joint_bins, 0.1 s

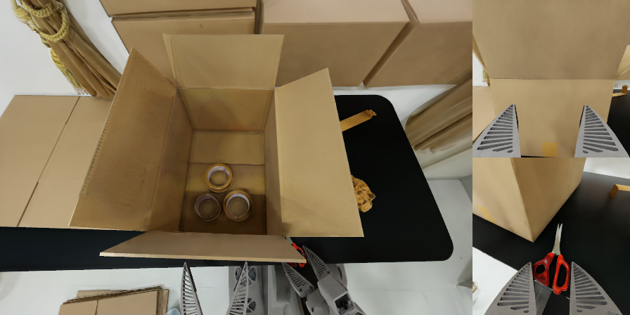R joints -107 -12 -41 -138 -3 -58 -19, 285 61 31, 60 29 -74, 45 -89 1, 69. L joints 147 -3 -9 -127 -9 -31 -11, 275 284 202, 99 1 -15, 1 -100 0, 120. Camera 321 238 698, 40 0 -91, 0 -100 0

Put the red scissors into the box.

126 128 124 114 125 115 126 131 128 128 128 128 128 128 128 254
